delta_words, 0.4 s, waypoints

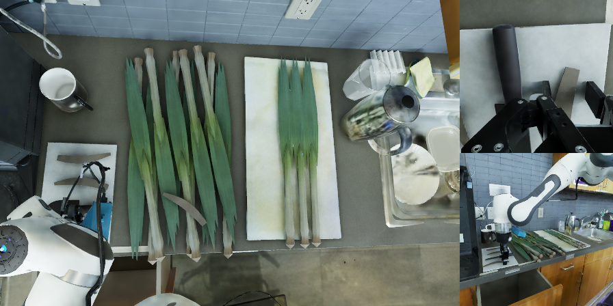R -251 853 -54, 0 100 0, -7 0 -100, 42. Camera 998, 14 97 18, 99 -14 0

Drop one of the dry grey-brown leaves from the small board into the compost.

R left 1 down 2 tipaway 0 close 42
